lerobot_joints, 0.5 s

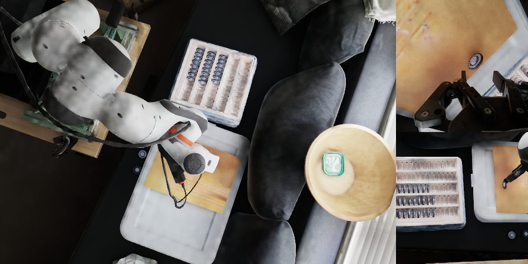R joints -39 44 17 -124 -2 154 -65, 460 -119 -103, -13 28 -95, -65 70 29, 52. Camera 553 -318 1200, -7 20 -98, 94 34 0
{"j1.pos": -38.8, "j2.pos": 43.5, "j3.pos": 17.5, "j4.pos": -124.2, "j5.pos": -1.9, "j6.pos": 153.8, "j7.pos": -65.1, "grip.pos": 60}

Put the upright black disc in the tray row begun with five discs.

{"j1.pos": -8.6, "j2.pos": 39.3, "j3.pos": -4.1, "j4.pos": -127.9, "j5.pos": 0.0, "j6.pos": 157.8, "j7.pos": -17.0, "grip.pos": 36}
